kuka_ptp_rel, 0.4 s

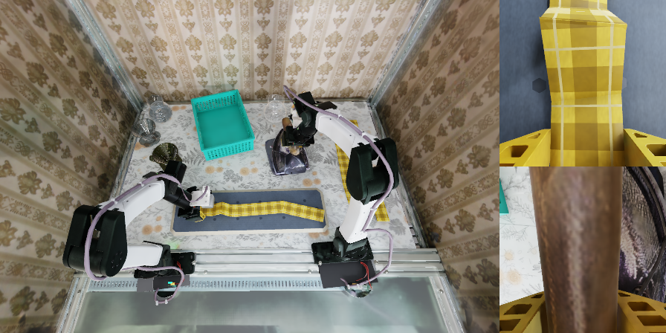R joints 12 106 86 -54 -11 14, 391 -176 107, 22 24 -95, 4 -97 -24, 36. L joints -18 79 38 -45 29 78, 178 174 33, -9 -48 -87, -100 7 6, 44. Camera -124 1 852, 50 -1 -87, -7 -100 -3

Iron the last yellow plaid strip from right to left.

R: PTP_REL {A1 -0.10, A2 -0.02, A3 -0.07, A4 -0.09, A5 -0.20, A6 -0.07}
R: GRIP(0.0)
L: PTP_REL {A1 -1.18, A2 0.14, A3 0.08, A4 0.62, A5 0.02, A6 -1.11}
L: GRIP(0.0)
